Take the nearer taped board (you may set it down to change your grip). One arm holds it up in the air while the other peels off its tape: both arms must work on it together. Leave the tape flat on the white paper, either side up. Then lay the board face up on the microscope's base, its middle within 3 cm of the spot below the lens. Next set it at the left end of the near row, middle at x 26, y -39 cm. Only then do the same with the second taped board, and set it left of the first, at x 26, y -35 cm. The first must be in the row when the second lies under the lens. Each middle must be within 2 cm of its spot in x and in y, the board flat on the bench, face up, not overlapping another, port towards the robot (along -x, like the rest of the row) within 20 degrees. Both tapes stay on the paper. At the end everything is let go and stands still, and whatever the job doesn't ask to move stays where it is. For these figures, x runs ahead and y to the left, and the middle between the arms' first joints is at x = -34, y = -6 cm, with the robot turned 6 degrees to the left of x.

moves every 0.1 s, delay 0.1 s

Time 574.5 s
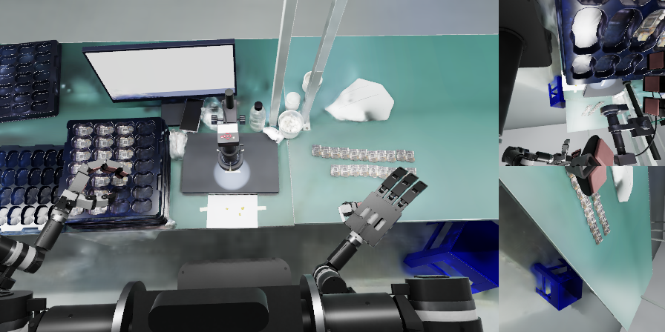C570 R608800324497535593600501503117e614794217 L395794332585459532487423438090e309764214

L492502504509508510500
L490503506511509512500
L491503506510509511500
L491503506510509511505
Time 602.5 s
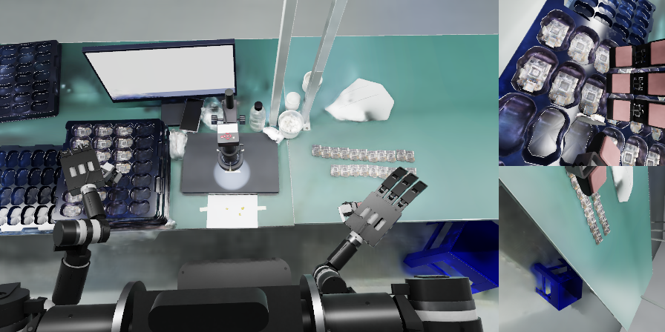C570 R608800324497535593600501503117e614794217 L373812355544560567590468470033e361794236

L500502500
L500503500
L500503500
hold
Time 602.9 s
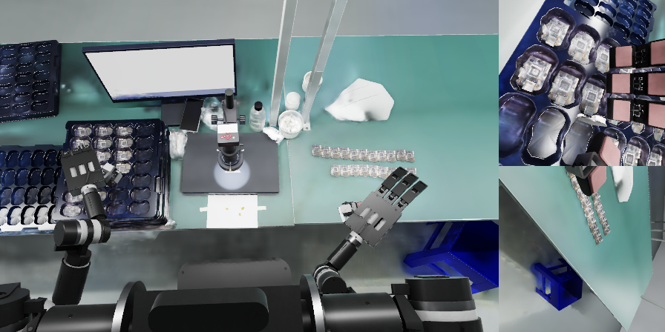C570 R608800324497535593600501503117e614794217 L373813355544560567590468470033e361794235

hold
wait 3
L500504500
L499507501
L498507501
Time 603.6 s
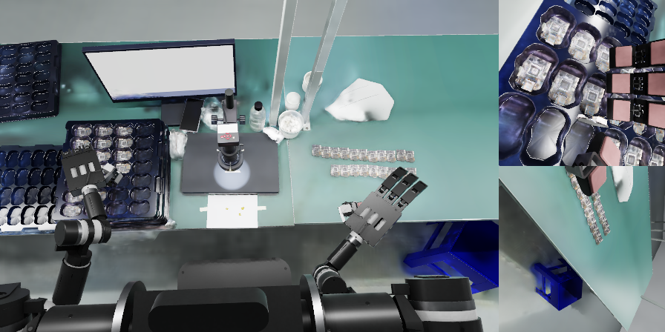C570 R608800324497535593600501503117e614794217 L373815355544560567590468470033e361794235

L498506500
L499506500
L499505501500499500500
L499505501
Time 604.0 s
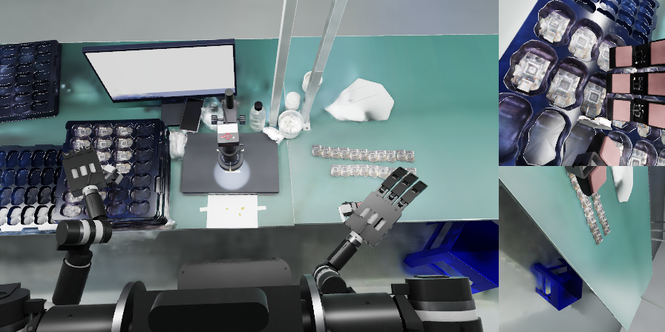C570 R608800324497535593600501503117e614794217 L372817355543560567590468470033e361794234

L500503500
L500503500
L500503500
L500503500
